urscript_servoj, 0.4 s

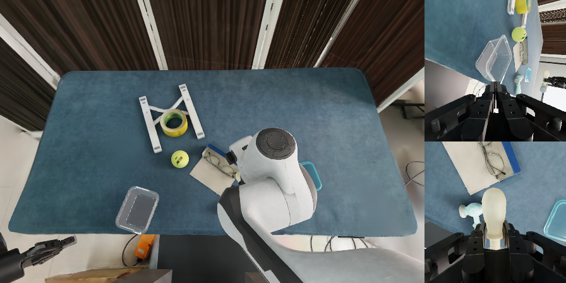R joints 22 -16 -4 -156 0 139 -57, 364 -127 166, -2 1 -100, 52 -86 -2, 22. L joints 24 -13 51 -163 -33 109 18, 195 392 148, 45 -72 -53, 30 -44 85, 1. Camera 208 -24 870, 39 1 -92, 2 -100 0
servoj([0.3847, -0.2819, -0.0660, -2.7314, -0.0074, 2.4346, -1.0033]) # right
rq_move(190) # right
servoj([0.4190, -0.2212, 0.8984, -2.8380, -0.5820, 1.8990, 0.3101]) # left
rq_move(251) # left

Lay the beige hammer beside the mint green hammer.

servoj([0.3419, -0.1827, -0.1746, -2.8414, -0.0605, 2.6593, -1.2442]) # right
rq_move(255) # right
servoj([0.4215, -0.2284, 0.9012, -2.8424, -0.5853, 1.9003, 0.3209]) # left
rq_move(254) # left
